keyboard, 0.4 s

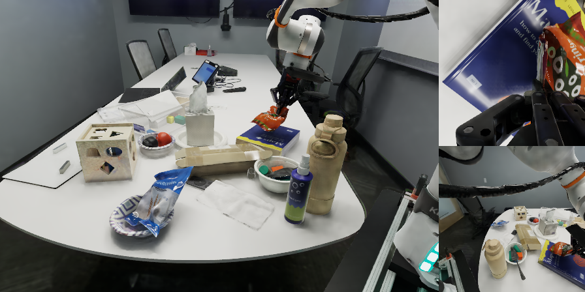R 249 326 984, -21 98 -8, -95 -22 -22, 4. Camera 467, 1 44 90, 100 -3 0

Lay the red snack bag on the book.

> d1 f13 w1 x4
